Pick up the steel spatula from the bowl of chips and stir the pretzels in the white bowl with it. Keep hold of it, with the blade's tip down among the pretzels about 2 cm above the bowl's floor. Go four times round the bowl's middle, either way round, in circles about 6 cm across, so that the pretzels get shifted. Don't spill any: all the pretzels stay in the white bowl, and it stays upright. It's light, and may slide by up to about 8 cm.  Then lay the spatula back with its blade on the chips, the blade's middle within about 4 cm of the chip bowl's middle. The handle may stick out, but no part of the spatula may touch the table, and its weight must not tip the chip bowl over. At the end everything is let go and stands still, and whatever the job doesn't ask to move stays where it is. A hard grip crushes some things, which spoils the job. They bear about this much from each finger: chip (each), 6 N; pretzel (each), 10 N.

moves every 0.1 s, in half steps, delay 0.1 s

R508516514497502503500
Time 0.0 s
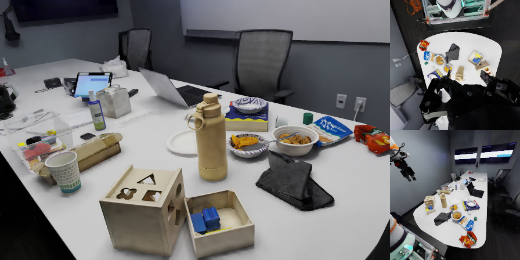C525 R536492366510597520427521436087e637430299

R516530530497502508500
R525548548492504512500
R534560560491504516500
R537562561491504516500
R537562561492502518500
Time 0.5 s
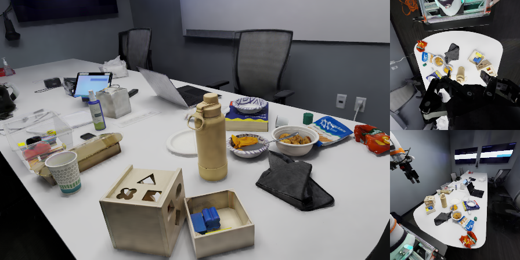C525 R540500374506599516424515437087e638430300

R539562560491502521500
R537562561491504521500
R528544543493502516500
R528544543493502516500
R526546545492502518500
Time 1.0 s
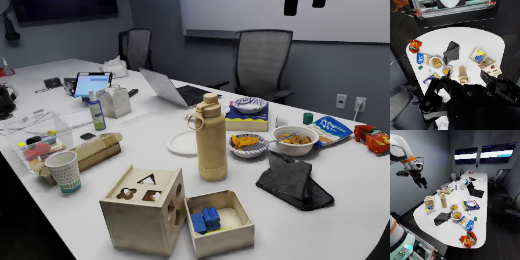C525 R546510384499599511421506439087e640431301

R531556557491504521500
R524544544493502516500
R525548546493502516500
R522552550491502516500
R526560561490504517500
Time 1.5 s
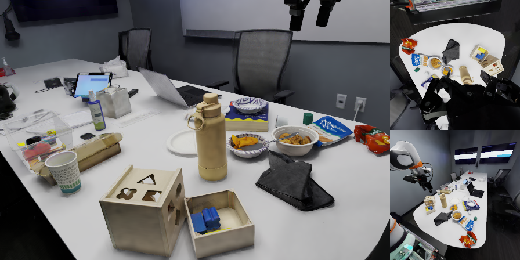C525 R551519393489599508420496441087e639430303

R522548550491504514500
R521552552491504514500
R520554557491502514500
R525562563491504516500
R522550551492502512500
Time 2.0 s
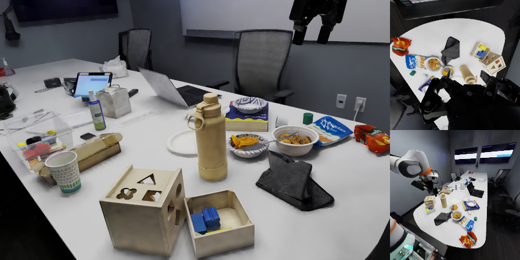C525 R556529402481598502419485443087e637427309

R524552555492504512500
R523554560492504514500
R527560569491504516500
R522548556492502514500
R521552558492502512500
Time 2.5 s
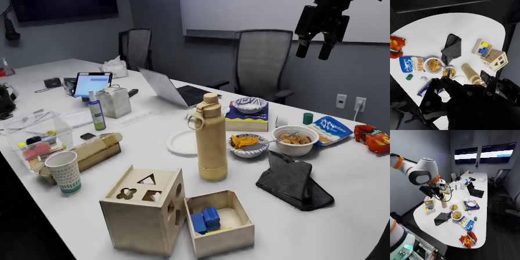C525 R563539411472596498419476447087e633423319

R519552564492502514500
R520558574492504514500
R517546564495502510500
R520552567495502509500
R522554571494502511500
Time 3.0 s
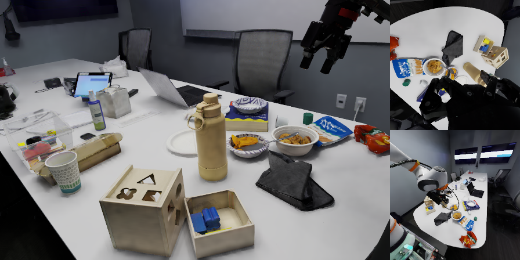C525 R567548419464593494420466450087e627421331

R525562580492504514500
R523550568495502509500
R526554571494502507500
R523556570492500507500
R524558572491500510500
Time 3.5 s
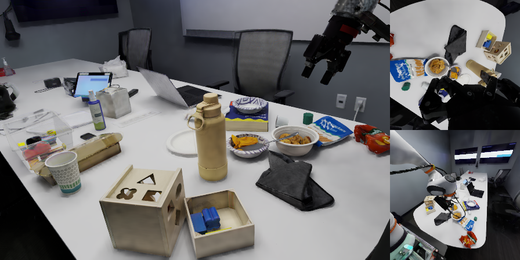C525 R571556427457590492421459454087e618421344

R523550564492500507500
R522548560494500507500
R517542554494500507500
R515536550495500509500
R516530545495500509500
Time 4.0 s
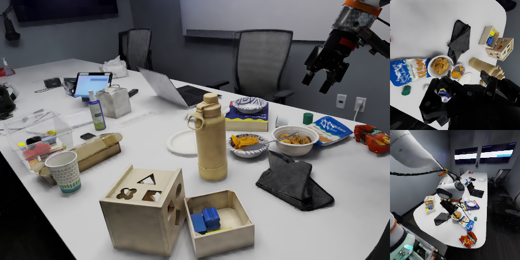C525 R576565436452587489423452458087e604425357

R514526540497500508500
R509520535497498508500
R506516532497498508500
R505514530497500508500
R503514529498500507500
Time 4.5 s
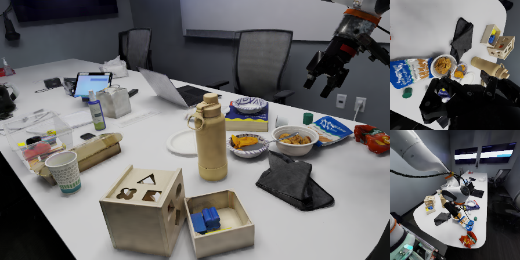C525 R578569440450586487424449459087e598428364

R502514527498500507500
R500510522
R497506519
R496502517
R493500516
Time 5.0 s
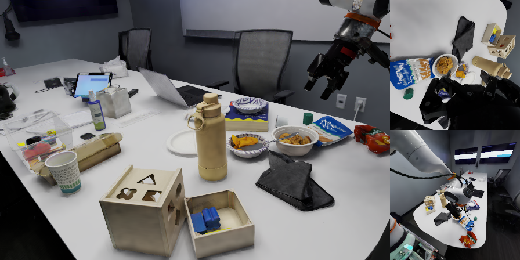C525 R579571442449585487424448460087e596430367

R496500512
R498500507
hold
hold
hold
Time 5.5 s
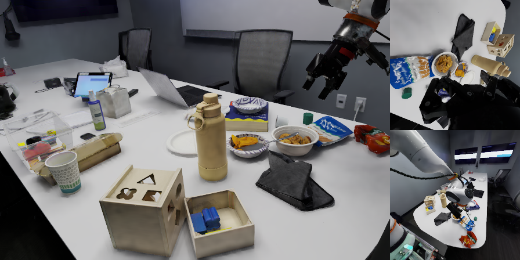C525 R579571444447584487426447459087e596431369

hold
hold
R498520501494502507460
R496542501491506514460
R498570505485508523460
R503596507481510527465
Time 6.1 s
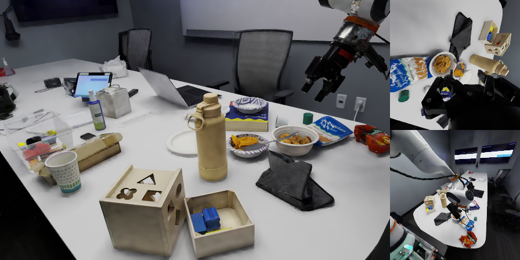C525 R577573443441579486429440463066e595435374

R506584509484506519475
R504586511483506517485
R498582512484506519494
R490572513486506518500
R491568510488504518500
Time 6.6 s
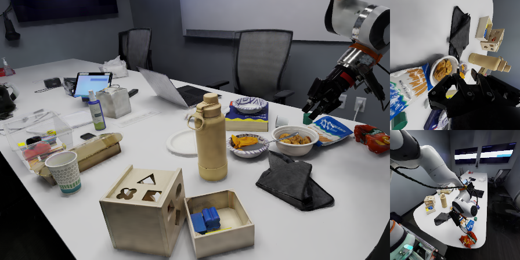C525 R577586443430569482436428473040e593446387

R490554508491502510500
R487540505494502507500
R484526504
R481518501
R483512500
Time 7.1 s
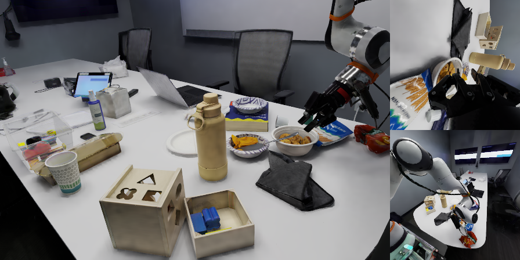C525 R574595444424562480441422478040e593455395

R484512498
R481518497
R478524494
R476528492
R477530492502498493500
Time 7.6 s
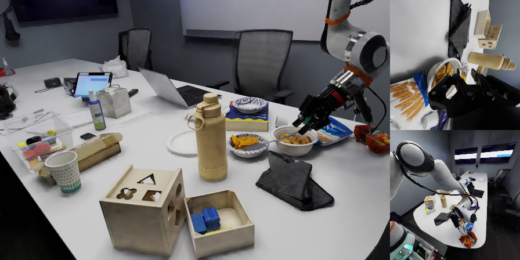C525 R569597443423560480444420479040e591457396

R481528495501498491500
R488524498503500490500
R493522498503500490500
R495520498503500490500
R495522498501500491500
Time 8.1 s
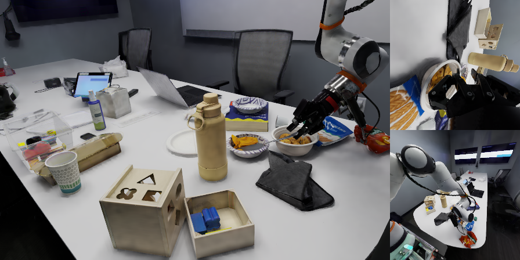C525 R565600442422560480444420478040e590458397

R492522497501500491500
R495522498501500491500
R497520499503500490500
R503516501503500490500
R504514500502500488500
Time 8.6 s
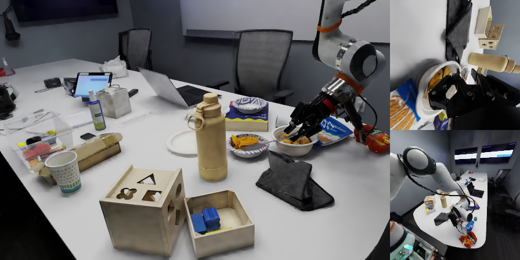C525 R563601441422559480444420479040e589459397

R507512502502500488500
R507512502501500491500
R504508499501500491500
R504504499
R503502497
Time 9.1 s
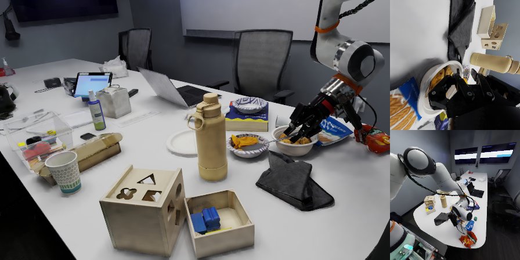C525 R563603442425563480441422477040e588459397

R503498497
R505496496
R505496496
R505494496
R501494497
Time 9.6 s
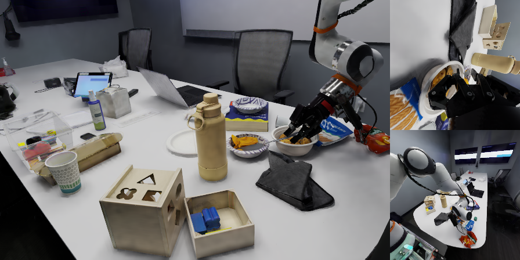C525 R564604441425564480440423478040e588459396

R499494498
R497494499
R497494499
R497494499499498503460
R499494498499498503460
R499494498499500503462
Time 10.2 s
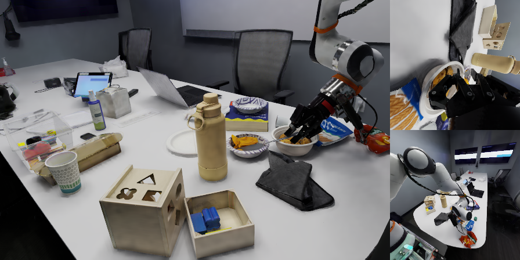C525 R564604441425564480440423478028e588459396

R499496498499500503472
R501496497499498503482
R501496497499498503492
hold
hold
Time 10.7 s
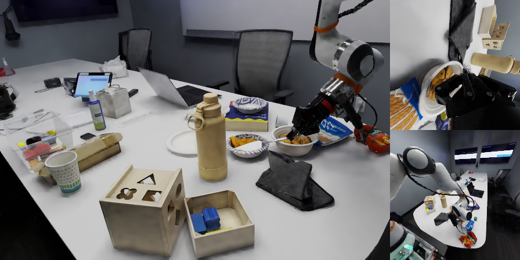C525 R563603441425563480440423478004e588459396

hold
hold
hold
hold
hold
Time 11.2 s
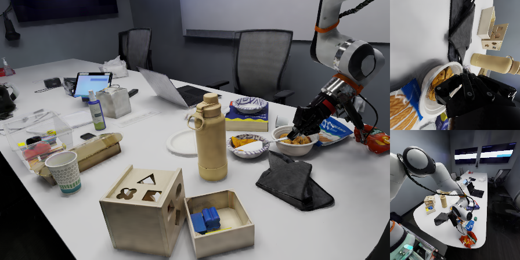C525 R564603441425563480441422478004e588458396

R497502503
R497502503
R496476501499502496497
R497452499495504493497
R497428497491508488497
R498412494490510485497
R504400488487514477497
R508396482483516472497
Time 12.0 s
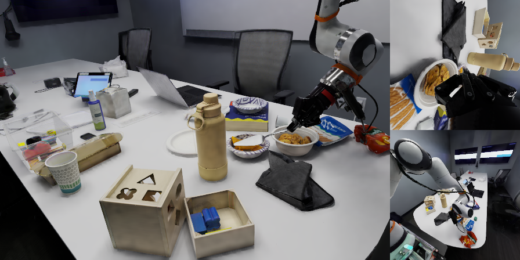C525 R564592442427565478437424484004e589451390

R512394480478520466497
R512394480476524460497
R511400485473526459497
R510406487473526459497
R508416493473528459497
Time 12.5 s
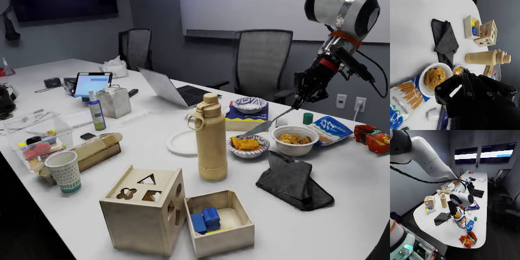C525 R566573440440575472421438504004e592437377

R507424497473528459497
R506432504473528459497
R503438512473526459497
R499442520471526460497
R496444523470526462497
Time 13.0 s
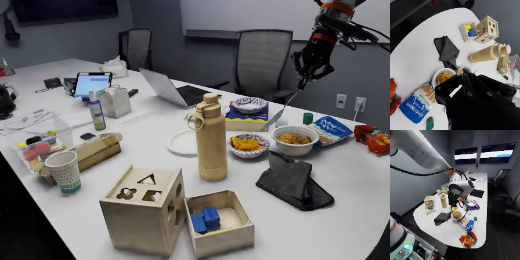C525 R568560440455583466411463526004e595431368

R495452530469524460497
R494458535469524460497
R495472541469524459497
R496488545469522459497
R498512548466522457497
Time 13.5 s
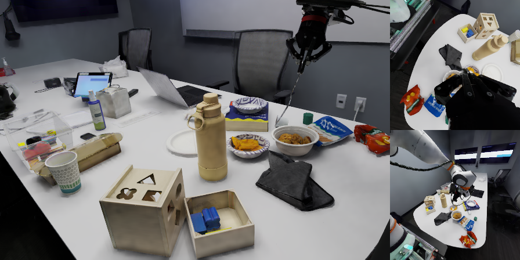C525 R569549444467584456411489545004e592433370

R498530550469520459497
R498536544474514467497
R500542539482508475497
R497538531486504482497
R495532526490504487497
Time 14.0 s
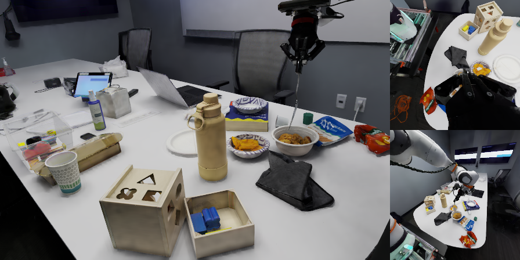C525 R570553449478582447416511553004e586441378

R492528523492504490497
R490524519493504492497
R488524518493504492497
R485526517493504492497
R482522516494502496497
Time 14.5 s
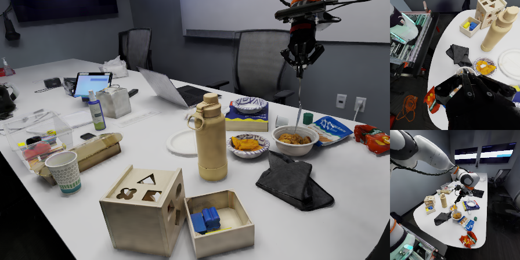C525 R572557451481581445418518555004e583445382

R482518514
R481512512
R480508510
R480506508
R481506507
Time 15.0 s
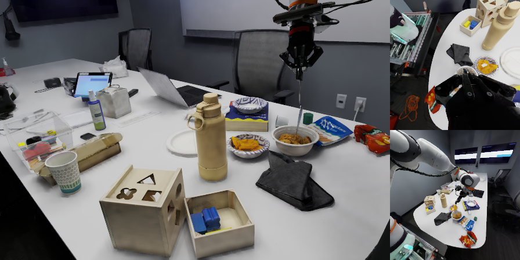C525 R572558451482581444418520554004e582447384

R485506506
R491506506
R497502503
hold
hold
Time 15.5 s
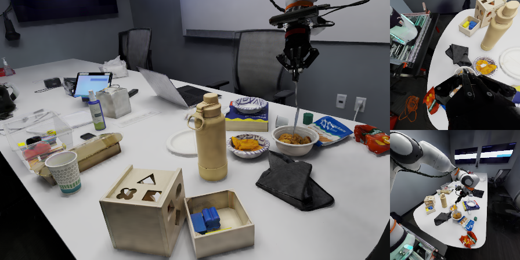C525 R570559453482580443419520554004e581449385

hold
hold
R499498496
R499498496
R499498496
R499498496
R499498496
R499498496
R499498496
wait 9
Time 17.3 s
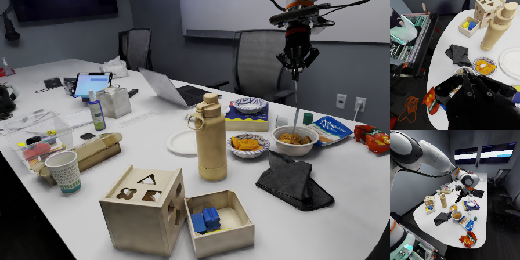C525 R569559452481580443419520555004e582449385

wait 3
R501512504
R504522505
R504534505
R503542507504498499497
R502546510
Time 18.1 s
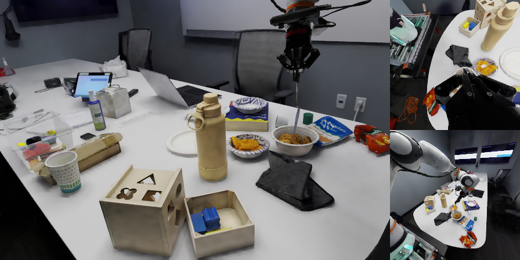C525 R570560451481580443419520555004e581449385

R500546511
R500540511
R500534511503500497497
R489528521
R478522532
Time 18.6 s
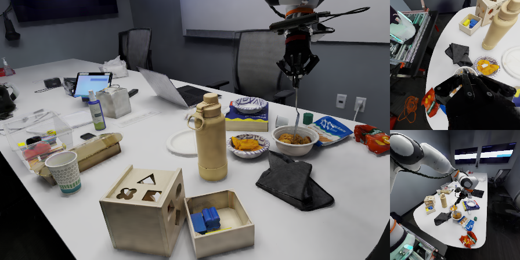C525 R569564451482580443418520554004e581450386

R479518551
R487518570
R509518578
R533518577
R555516553
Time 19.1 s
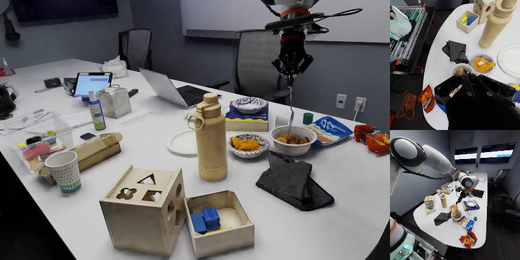C525 R568564458482582446418518555004e581453388

R569516529
R566514493
R560514468
R539512442497496497497
R517506424499496496497
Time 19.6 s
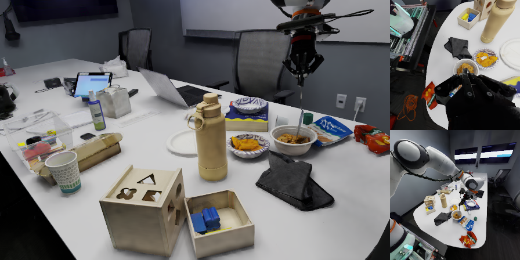C525 R578566458480581444419519556004e583453390

R487502428
R464498430503496497496
R446500455503496497496
R438500479502498495497
R442502516
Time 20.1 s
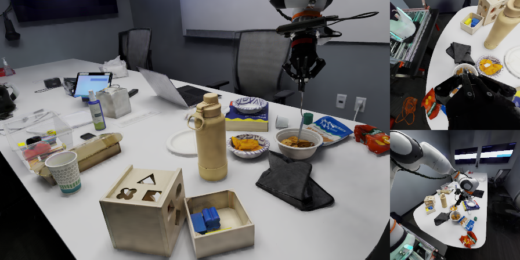C525 R572566448481580444418518554004e582448385

R449504546
R471504574
R491508592
R521514591
R544518584495502498497
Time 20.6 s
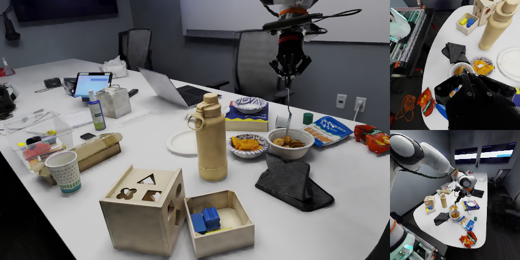C525 R564564454482582446418517554004e581450386

R564520559494502496497
R575518537495500498497
R572516502495498498497
R566510476495496498497
R547508449496494495497
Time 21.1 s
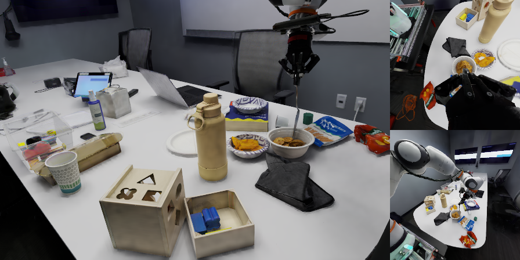C525 R576566461480582446420518557004e585454391

R530504428497494497497
R516500442
R497498448
R487498456
R483500462503496497497
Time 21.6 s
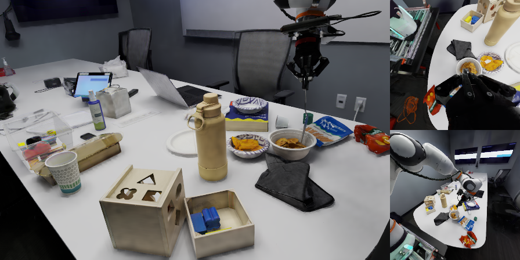C525 R577566451480580444419519555004e585450388

R488502470502498495496
R490502485502498495497
R490502497502500493496
R491502506503502492496
R490504508503502492497
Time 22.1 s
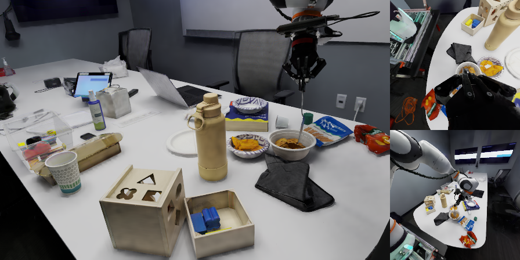C525 R573566447481580443418518554004e584447385

R488504509502502495497
R487504510
R485504512
R488504513
R491504514
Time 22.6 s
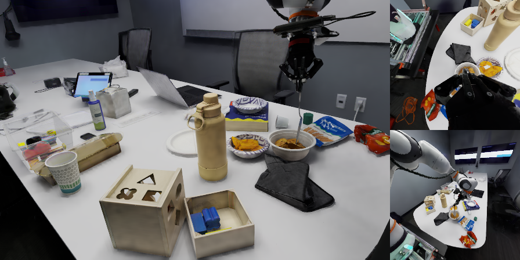C525 R570566447481580443418519554004e583447384

R493504516
R495504515
R497504514
R497504514
R499504513
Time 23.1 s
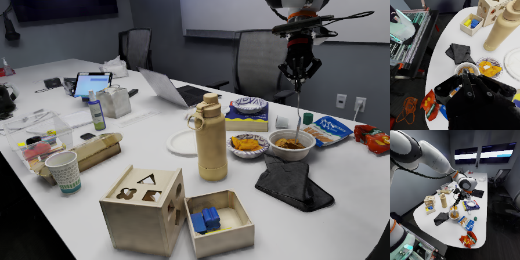C525 R570566447482581444418519554004e583447384

R500504511
R503504507
R504506505
R506506504
R505506502
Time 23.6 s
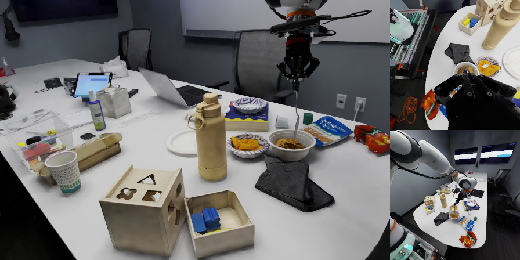C525 R569565448481581445419519555004e583447384

R505506502
R504504500
hold
hold
hold
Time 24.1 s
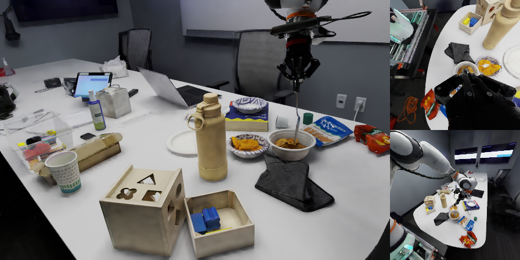C525 R569566449482581444419520555004e583448385

hold
R486498518
R470496540
R476496563
R487494576496500501496
R518494573493502503496
R543494567493502503496
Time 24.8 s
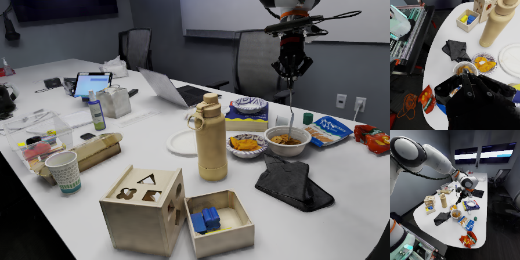C525 R568566459483582445418519554004e584453390

R562494542493502503496
R572492519493500505496
R564492483495498504496
R557492454494498502496
R529492426
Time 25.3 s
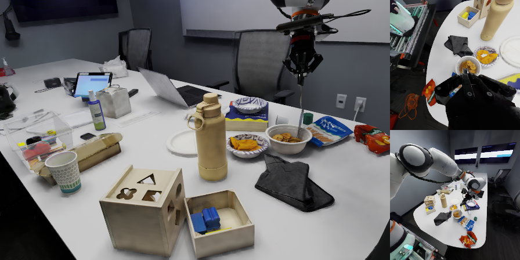C525 R581567464482581444419520556004e587457394

R504488406
R472482406
R446480412
R428478438504498505497
R420480461
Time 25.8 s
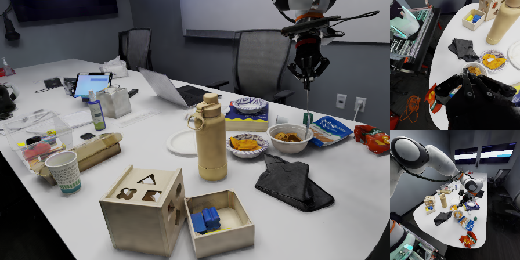C525 R577567453483579441418522553004e586453391

R426484497
R433488526503504503497
R458490553501506504497
R482494574501506504497
R515498571498506505496
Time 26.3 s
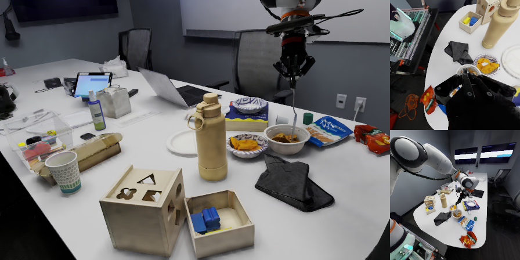C525 R568565455484581443418521553004e584452389

R538498563496506506497
R554498534494504507497
R562496510496502506497
R554494474496500506496
R547494449
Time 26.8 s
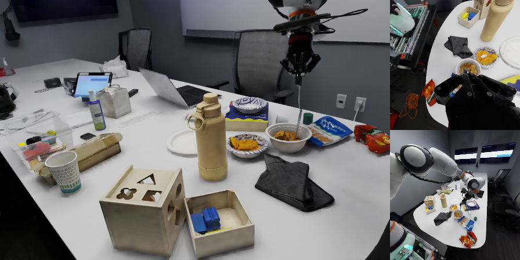C525 R579566464482581444419520555004e588457395

R523492422
R499488406
R469482409
R445480414
R427480441
